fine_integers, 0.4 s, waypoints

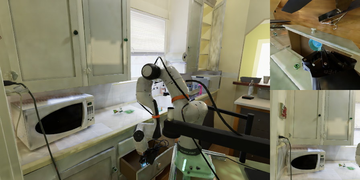R 280 -91 -200, 1 -49 -87, 23 85 -48, 0. Camera 8 795 549, 37 -90 -21, -93 -38 0
28028,-9078,-20029,3345,29535,-7804,0

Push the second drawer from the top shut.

21796,-7341,-18152,4499,28629,-11236,0
